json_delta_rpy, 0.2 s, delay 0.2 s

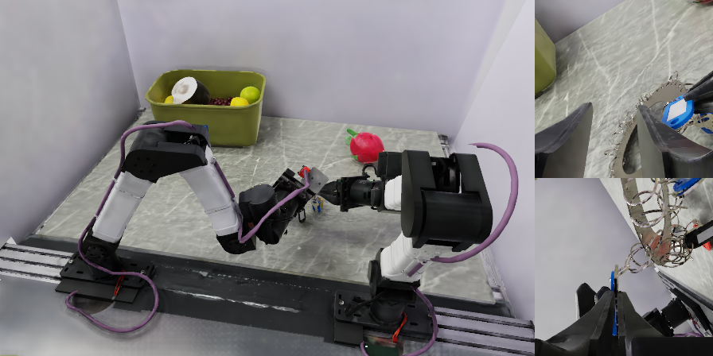R 249 -148 117, 53 73 -42, -53 -10 -84, 3. L 241 -87 141, 96 -26 11, -18 -86 -48, 32. Camera -452 -143 705, 77 14 -62, 17 -98 0

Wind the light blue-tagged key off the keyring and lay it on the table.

{"right": {"position": {"x": 1.4, "y": 0.4, "z": -1.7}, "rotation": {"roll": -0.7, "pitch": 3.9, "yaw": -0.4}, "grip": 0.00}, "left": {"position": {"x": 0.5, "y": 0.6, "z": 0.0}, "rotation": {"roll": -0.1, "pitch": 0.1, "yaw": 0.0}}}
